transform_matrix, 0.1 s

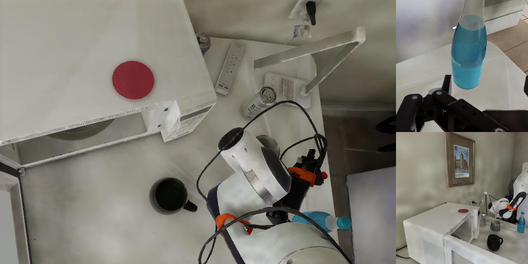R 446 -278 154, -47 -71 -53, -84 54 3, 88. Camera 454 196 982, 24 -23 -94, -6 -97 23
matrix: -0.263 -0.844 -0.468 0.446 -0.455 0.536 -0.711 -0.278 0.851 0.026 -0.525 0.154; gripper: 0.088

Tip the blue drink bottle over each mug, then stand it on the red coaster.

matrix: -0.247 -0.867 -0.433 0.449 -0.438 0.498 -0.748 -0.297 0.864 0.005 -0.503 0.136
